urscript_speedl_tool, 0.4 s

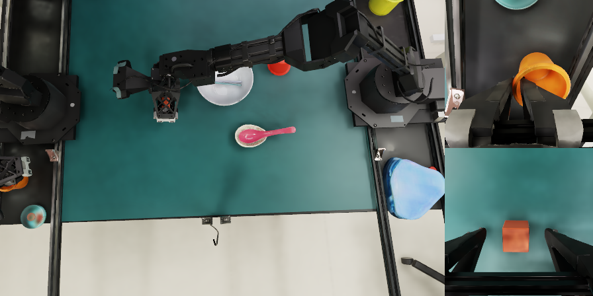R -162 748 270, -24 97 -1, -4 0 100, 66. L -518 716 60, -1 100 -1, -96 -1 -27, 5. Camera 764, 0 98 19, 100 0 0

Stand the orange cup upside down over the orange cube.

speedl(in_tool([-0.006, 0.004, -0.099, -0.03, 0.26, -0.01]), a=5) # right
rq_move(0) # right
speedl(in_tool([0.015, -0.023, -0.118, -0.02, 0.04, -0.12]), a=5) # left
rq_move(255) # left
